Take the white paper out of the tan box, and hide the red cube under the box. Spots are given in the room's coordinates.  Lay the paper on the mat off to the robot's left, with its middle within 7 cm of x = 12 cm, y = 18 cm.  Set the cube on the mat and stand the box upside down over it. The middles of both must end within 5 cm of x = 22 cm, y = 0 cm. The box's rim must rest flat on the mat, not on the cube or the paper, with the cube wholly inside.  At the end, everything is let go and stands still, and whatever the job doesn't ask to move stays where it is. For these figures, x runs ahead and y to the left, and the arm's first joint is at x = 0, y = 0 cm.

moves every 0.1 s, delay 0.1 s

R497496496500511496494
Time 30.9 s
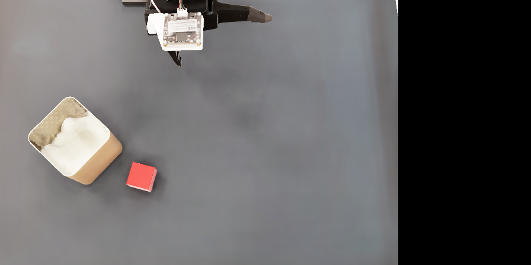C576 R501629306505589456400508503116

R494493491499522492494
R489488485498536487484
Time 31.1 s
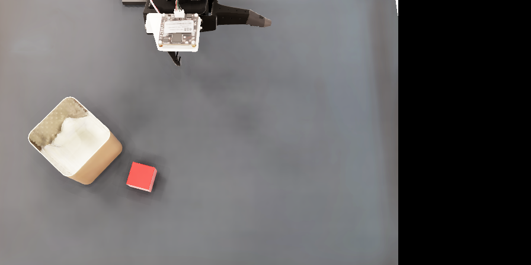C576 R500629305505589456401511513113

R486484481498545483488
R485483479497547481480
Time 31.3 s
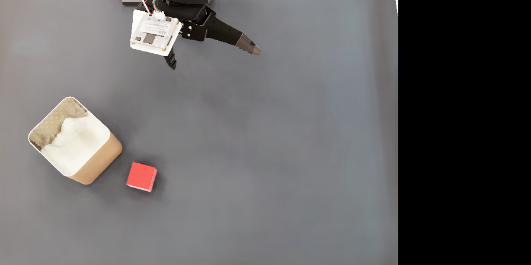C576 R498626302501588453412522541104

R484483478496547480486
R484483478495547479479
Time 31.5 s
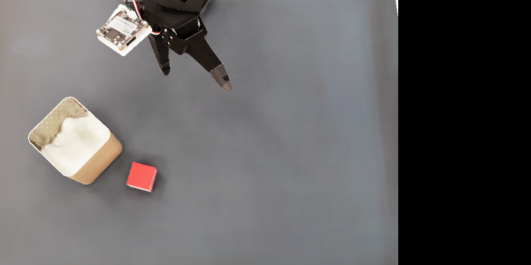C576 R495622297497587451436536568093

R484484479494546478486
R484486480492545478481
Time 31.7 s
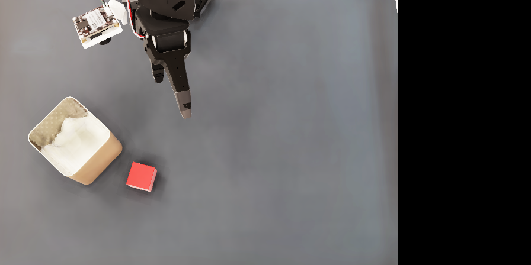C576 R491619293494586450470546583080

R484487480491544477488
R484490481490544476483
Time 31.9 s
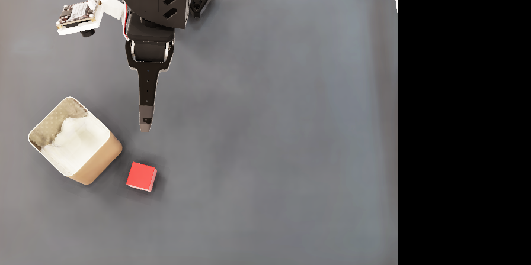C576 R488616289491584447508554584070

R484492482489543476489
R484495485487542475485
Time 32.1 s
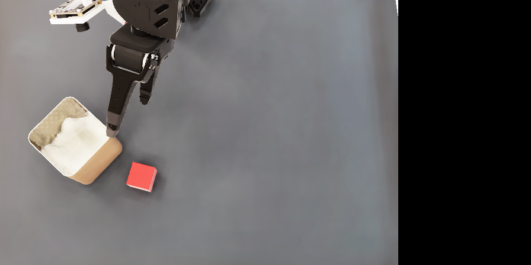C576 R485614285488582444545555570060

R484497486486542475490
R484499487486540474487
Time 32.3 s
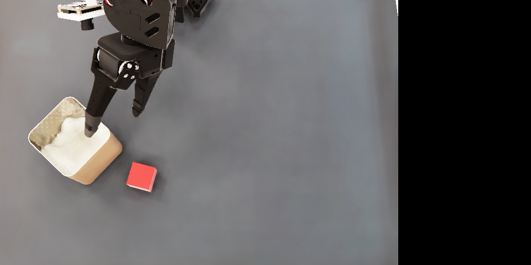C576 R482613282485579440574549545051

R484500488484540473492
R486501490485536475490
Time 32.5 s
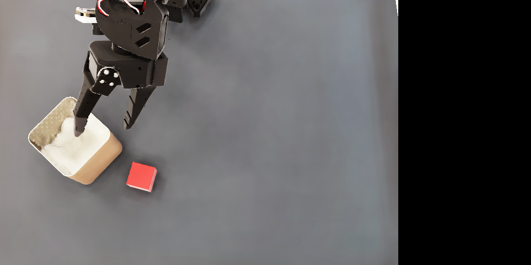C576 R478613279481575437593535514044

R487502491486532476493
R490502493489524482493
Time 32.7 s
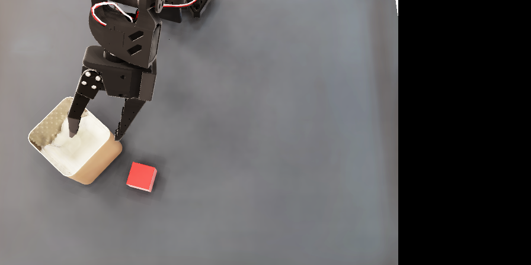C576 R476613277478572434598517486038

R492501495493516488500
R495500497496508494500
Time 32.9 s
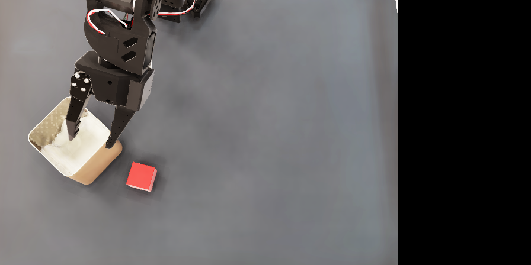C576 R474613276477570432596506473035

R498500498
R499500499
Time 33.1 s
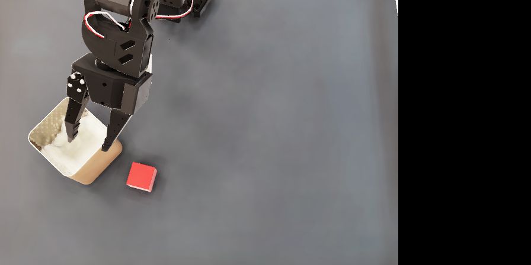C576 R473613275476569432594500466033

hold
hold
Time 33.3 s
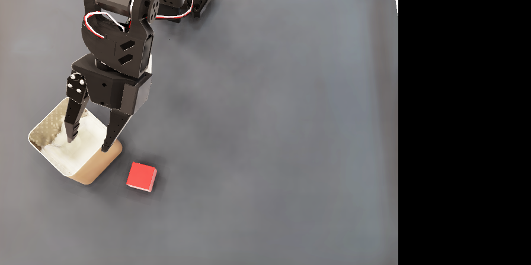C576 R473613275476569431594500466033

R497509496502501499500
R496516492504500499500
R497520493504500499500
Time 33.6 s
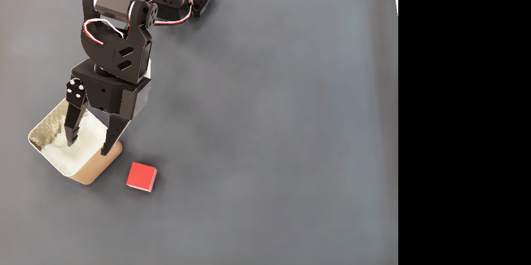C576 R473616274476570433594500466033

R497519494502500499500
R498518497
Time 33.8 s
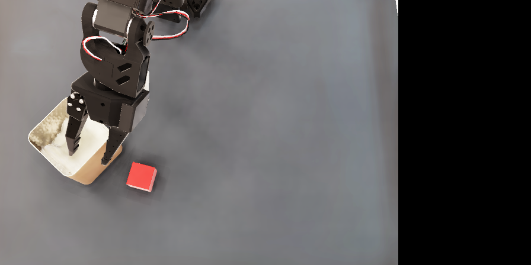C576 R472619272476571434594500466033

R499518498
R500513501502500499467
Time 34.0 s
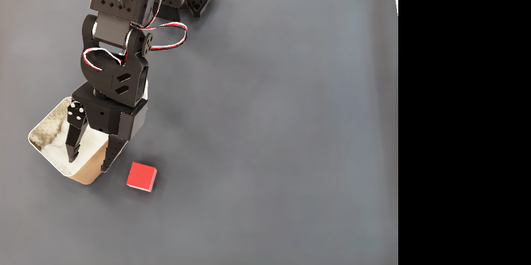C576 R472622270476570433594499466033

R500506502502500499467
R500502502501500500480
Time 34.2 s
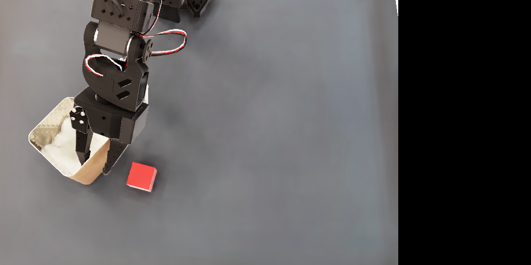C576 R471624270476571434594499465012

R501503502
R501502501
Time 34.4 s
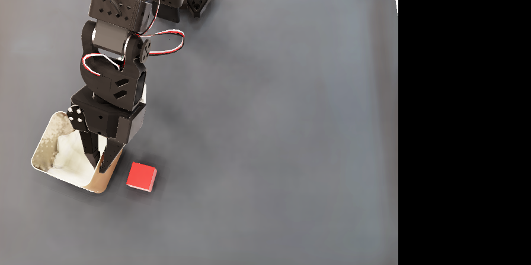C576 R471624271475571434594499465002

R502502501
R501502501
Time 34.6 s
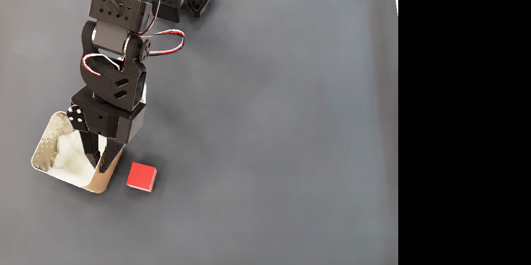C576 R471624271475571434594499465002

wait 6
R501489503501498502499
R503477506502496504499
R510465507503485511499
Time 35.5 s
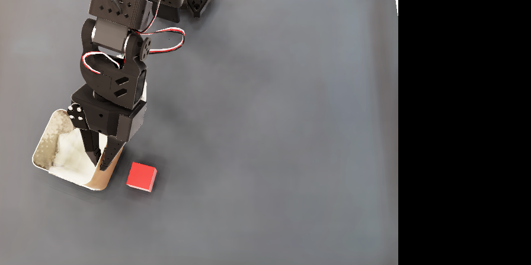C576 R471623273476574437594501465002

R517454504501475518499
R526457499497467521499
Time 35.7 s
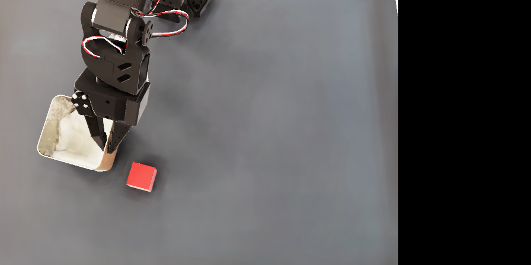C576 R474619276479578442597510479002

R531469499498463522499
R531479500499465520499
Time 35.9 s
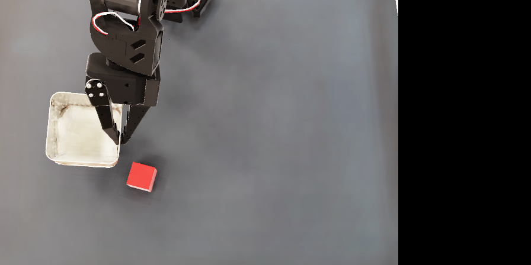C576 R480613276484576437597525505002

R528481499497468518499
R521483498495476514499
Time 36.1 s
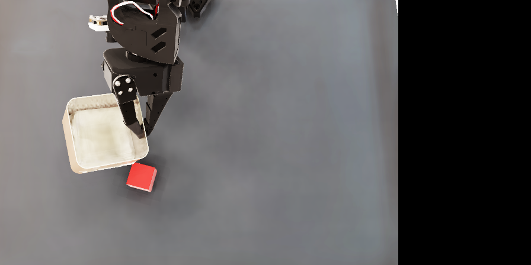C576 R486611277490577437588536530002

R515485498495483509499
R507487498495491505499
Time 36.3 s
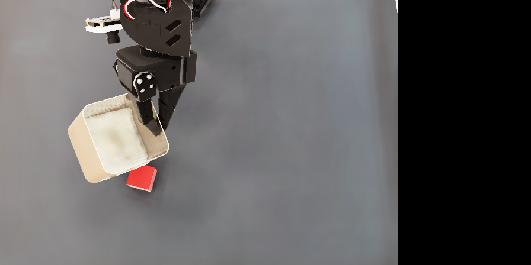C576 R490610277494577436579543544002

R502487497494497502499
R501487497494499501499
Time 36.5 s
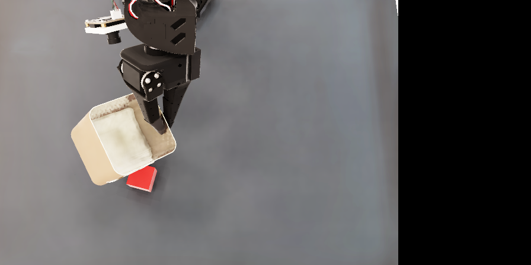C576 R491610277495577437576544548002

R501488497494499501499
R501488497494499501499
R501488497494499501499
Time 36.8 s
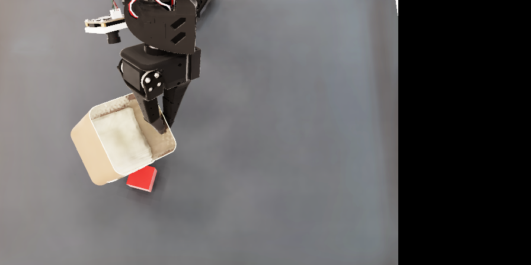C576 R491609277495577436576545547002

R501492498496500500499
R501495499
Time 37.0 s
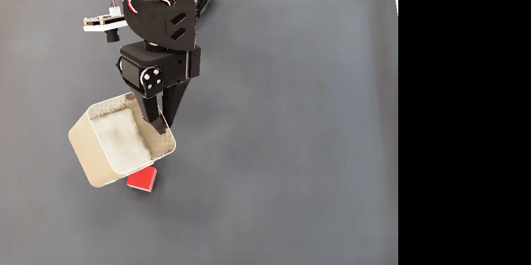C576 R491608277495575434576546547002

R500497499
hold
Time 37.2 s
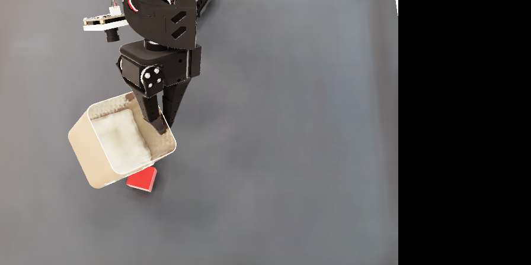C576 R491607276495574433575547546002

hold
hold
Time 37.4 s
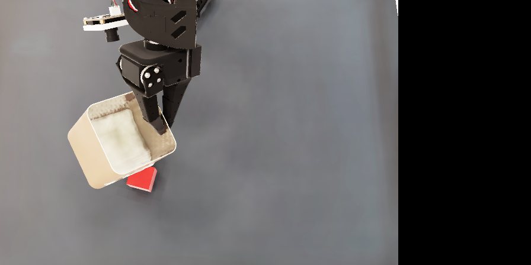C576 R491607276495574433575547546002

R506502503500490507499
R512504506500479515499
R518510510501469522499
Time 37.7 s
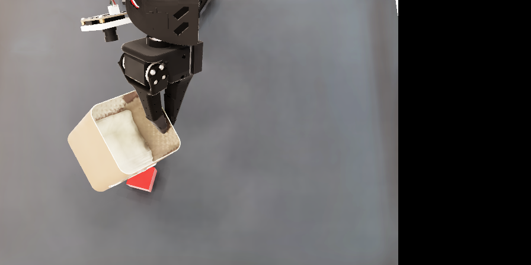C576 R493607277497573431566553553002

R522512512500462527499
R524512513498459528499
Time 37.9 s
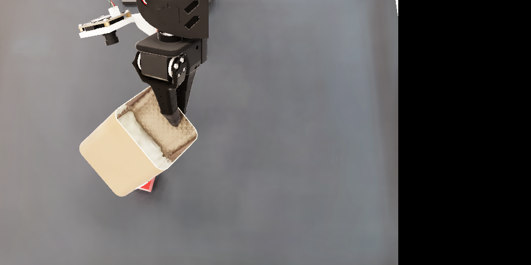C576 R496608278500573432548560564002

R524513513497459528499
R523513514496459528499
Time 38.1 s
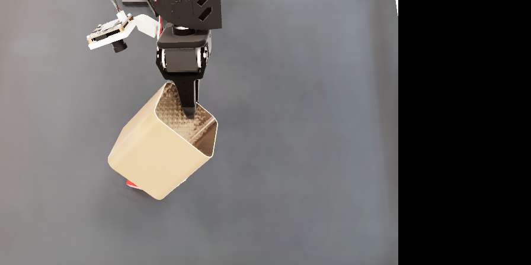C576 R501610281506573432512567573002

R522513515495460527499
R521513515493460527499
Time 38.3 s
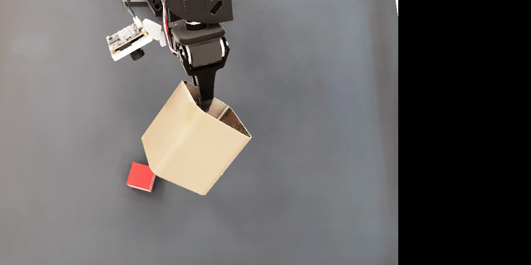C576 R507613285514573433465567565002

R520513516492459527499
R519512516490459526499
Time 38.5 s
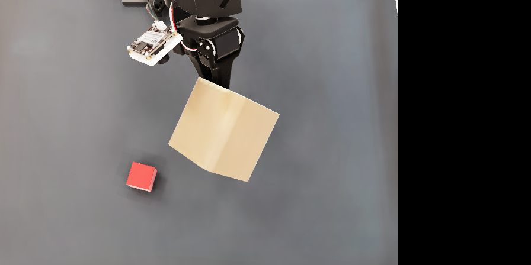C576 R512615288521572434434560545002

R519513516489459525499
R518513517487460524499
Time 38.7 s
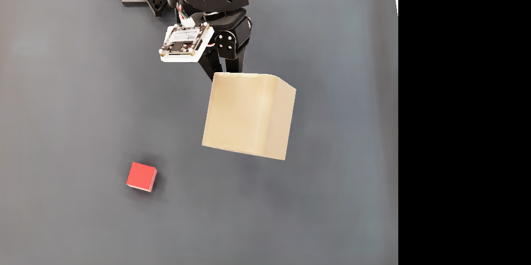C576 R516617291527572436413547516002

R518514518487459524499
R517517517486461522499
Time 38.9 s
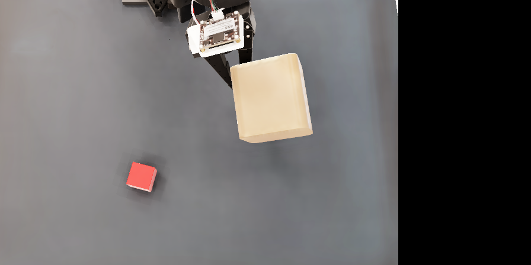C576 R520619295534571439406530483002

R515519516486463520499
R509523513491475514499
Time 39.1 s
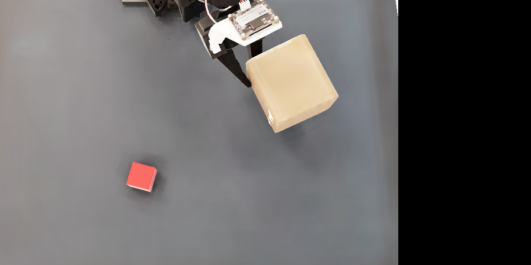C576 R523622298540571442412512453002

R504527509495486507499
R500524505498494504499
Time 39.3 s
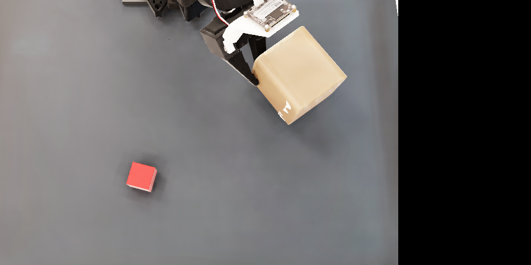C576 R525625300544571444420503441002

R499520503501498502499
R499512502502499502517
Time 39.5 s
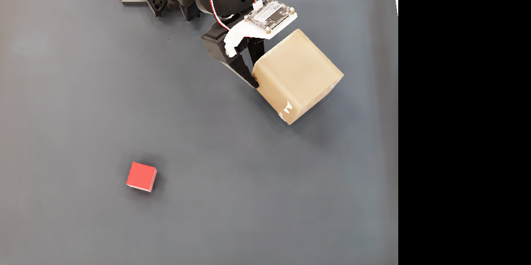C576 R526630300546568444423499436002

R497508503503500503517
R498506502502500502513
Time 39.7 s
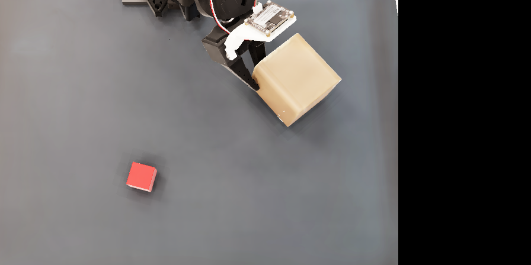C576 R526631300546569444423499436010

R498506503502500502500
R497506503503500502500
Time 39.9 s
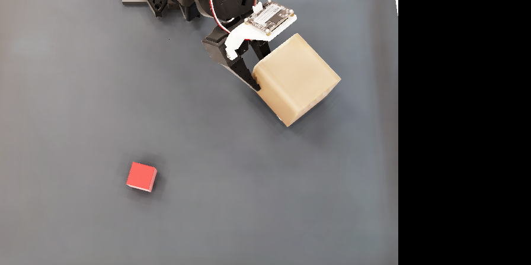C576 R526631300547567443423499436017

R497507503503500503500
R498505502
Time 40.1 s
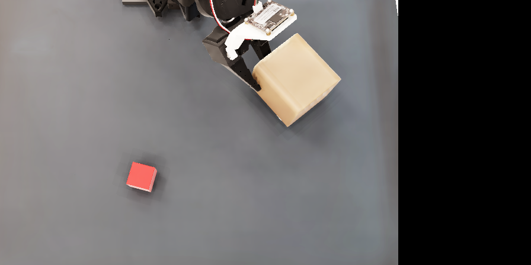C576 R526631300547567443423499436018

R498504502
R498503502
hold
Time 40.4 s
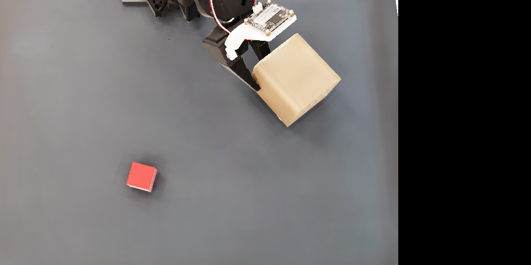C576 R526631300547568443423499436018

hold
hold
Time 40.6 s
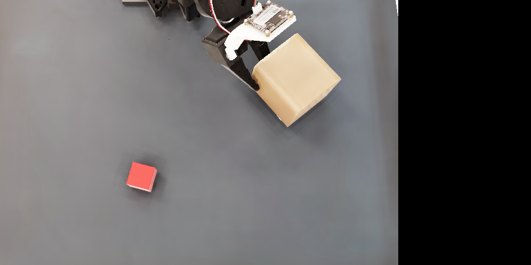C576 R526631300546568444423499436018

hold
R491494506505502505500
R482488512510504509500
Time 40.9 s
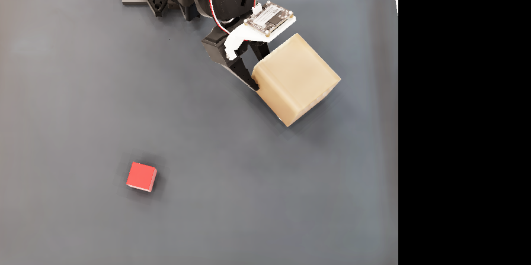C576 R525632302544572447423499436018

R485472510510504508517
R487465510512503510517
